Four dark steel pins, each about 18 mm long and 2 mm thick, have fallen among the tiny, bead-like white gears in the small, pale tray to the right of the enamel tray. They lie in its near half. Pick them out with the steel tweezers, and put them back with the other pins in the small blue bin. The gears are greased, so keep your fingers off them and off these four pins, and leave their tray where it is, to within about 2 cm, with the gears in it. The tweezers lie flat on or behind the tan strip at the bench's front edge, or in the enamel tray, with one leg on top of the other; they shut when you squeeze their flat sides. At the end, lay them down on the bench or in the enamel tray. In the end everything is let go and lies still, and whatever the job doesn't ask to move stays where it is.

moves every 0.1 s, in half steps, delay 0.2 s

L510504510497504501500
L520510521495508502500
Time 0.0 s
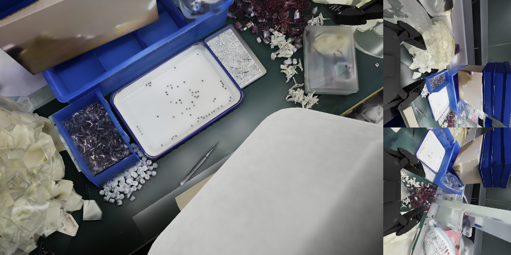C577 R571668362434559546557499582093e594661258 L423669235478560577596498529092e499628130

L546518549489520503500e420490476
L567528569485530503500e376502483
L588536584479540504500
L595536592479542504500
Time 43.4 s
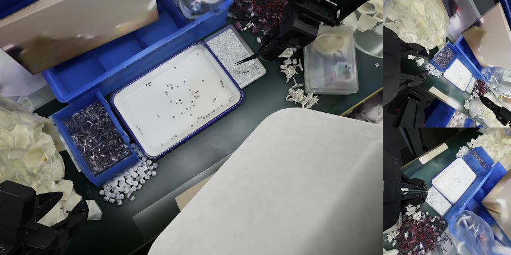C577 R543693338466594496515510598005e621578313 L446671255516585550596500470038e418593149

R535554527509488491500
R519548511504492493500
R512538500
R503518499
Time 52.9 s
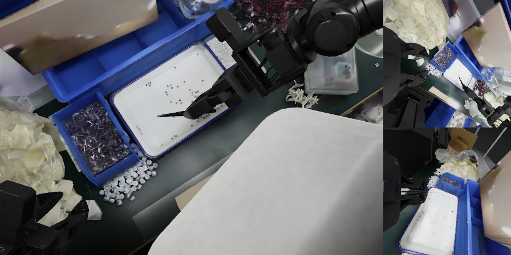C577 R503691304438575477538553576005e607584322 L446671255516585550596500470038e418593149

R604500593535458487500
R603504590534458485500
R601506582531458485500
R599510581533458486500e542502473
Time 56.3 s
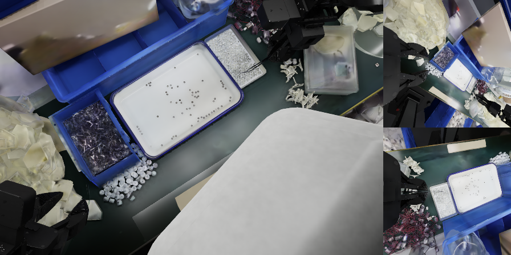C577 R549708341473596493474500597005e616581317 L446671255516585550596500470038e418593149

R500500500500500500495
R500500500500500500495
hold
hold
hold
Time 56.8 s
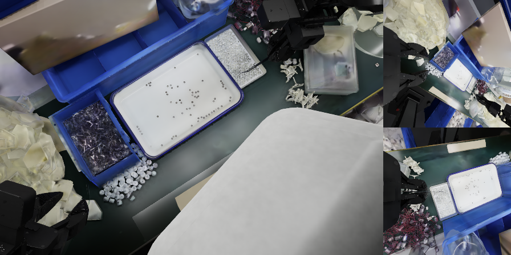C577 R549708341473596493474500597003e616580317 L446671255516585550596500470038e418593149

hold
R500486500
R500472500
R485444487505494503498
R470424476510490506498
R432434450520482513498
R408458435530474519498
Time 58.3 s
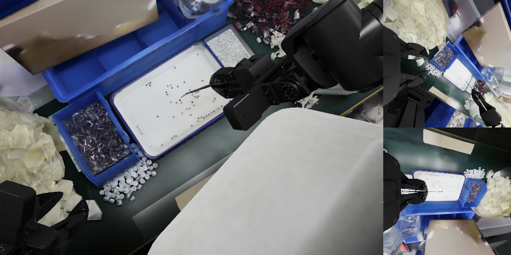C577 R509688315445580524450445567003e601580323 L446671255516585550596500470038e418593149

R397510414525474516498e367590508
R397512417525474516498e377598490
R397516417523474515498
R395516421525476516498
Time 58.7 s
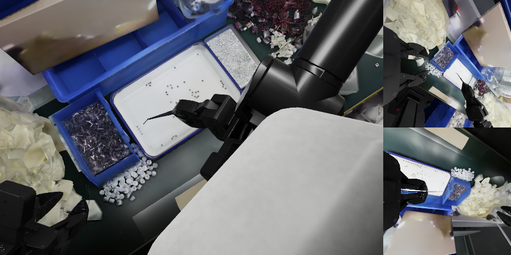C577 R485689297429565528447425540003e569595327 L446671255516585550596500470038e418593149

R404530430523480515498
R414544433518482513498
R443558459513490505498
R470566476506496501498e478558465
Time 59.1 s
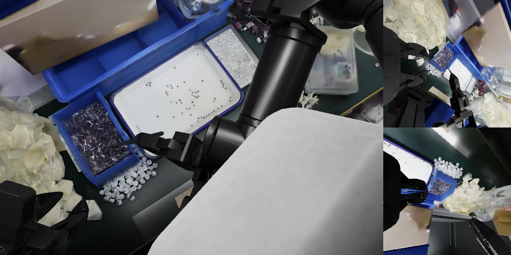C577 R464694283418551526452414518003e549611319 L446671255516585550596500470038e418593149

R487552490e502546480
R499538493
R499516497
R501506498
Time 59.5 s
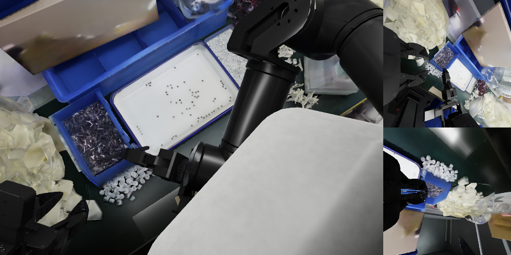C577 R460703280417550526453413515003e544619313 L446671255516585550596500470038e418593149

hold
hold
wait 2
R500500500500498500514
R500500500500498500505
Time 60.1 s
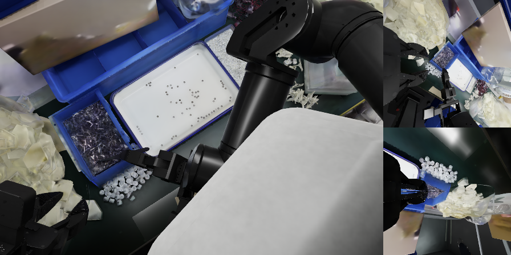C577 R460704279417550526452413515003e544620313 L446671255516585550596500470038e418593149

hold
hold
hold
hold
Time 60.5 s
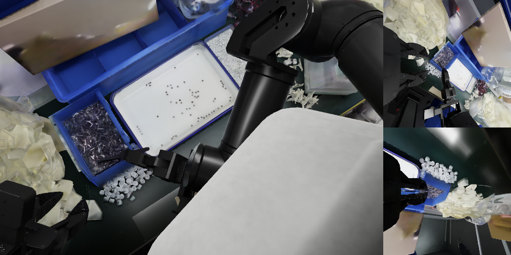C577 R460704279417550525452413515006e544620313 L446671255516585550596500470038e418593149

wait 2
R501490498494502499500
R500480500488502498500
R515452511475504500500
R531430522463504500500e589434562
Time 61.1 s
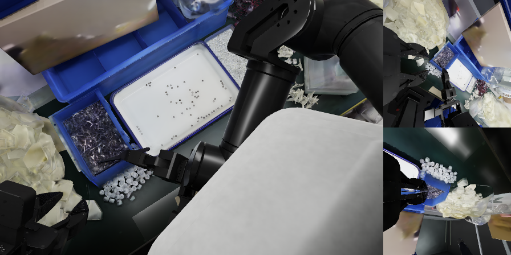C577 R460703279418552523451415519005e548616316 L446671255516585550596500470038e418593149

R548452520454506500500e619440558
R559482513449508501500
R574514507449508497500
R576526508449508497500
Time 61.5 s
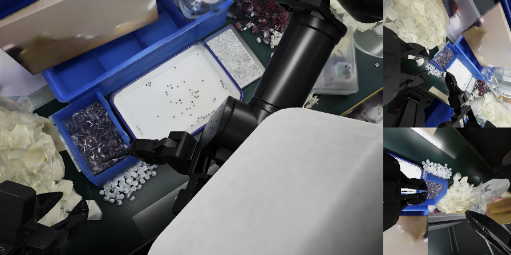C577 R469694280418558507452427548005e566607325 L446671255516585550596500470038e418593149

R575532505447508496500
R576536513450508495500
R576536513450508495500
R577538509448510494500
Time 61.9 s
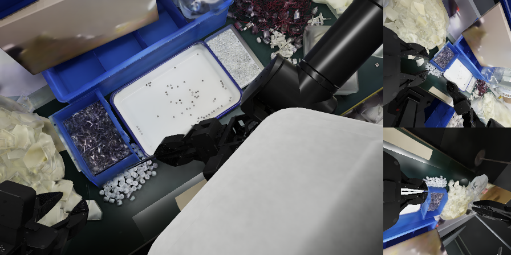C577 R484698278419557486453452575005e589604325 L446671255516585550596500470038e418593149

R576542508448510494500
R574546507450508495500
R566566509459508495500
R560584508466506495500
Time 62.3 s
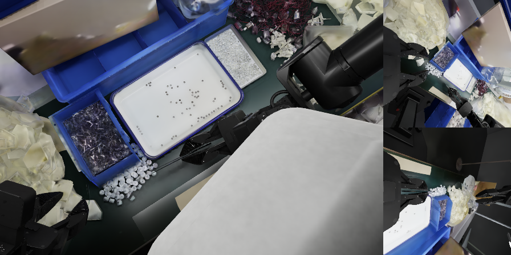C577 R498704278419550468456486589005e601609321 L446671255516585550596500470038e418593149

R537584503482502495500
R515576506
R501548503
R501532503e495526488
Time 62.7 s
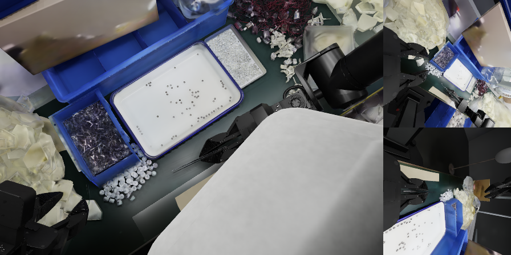C577 R506717278420546462457500590005e601617318 L446671255516585550596500470038e418593149

R500514504e502514492
R498506503
R500502504
hold
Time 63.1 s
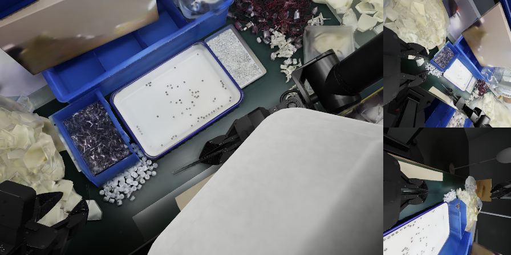C577 R506722278420547462458501591005e599622316 L446671255516585550596500470038e418593149

hold
R499502502500502500517
R499502502500502500517
R500500500500500500513
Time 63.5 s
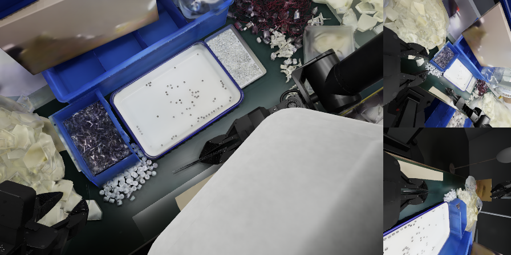C577 R506723279420547462458501591007e599622316 L446671255516585550596500470038e418593149

R499500502502500501505
hold
hold
hold
